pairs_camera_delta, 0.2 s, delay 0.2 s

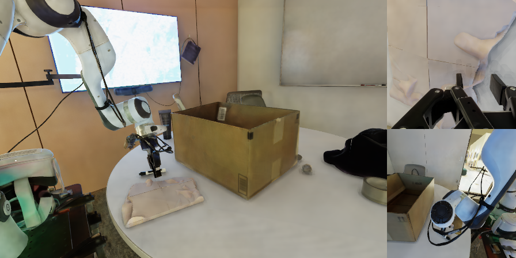R -152 193 799, 29 94 -18, -39 29 88, 40. Camera 444, -6 -96 -29

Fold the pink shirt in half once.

position x=-1 y=+1 z=+1 rotation rx=+0.2 ry=+0.0 rz=+0.3 grip=-1
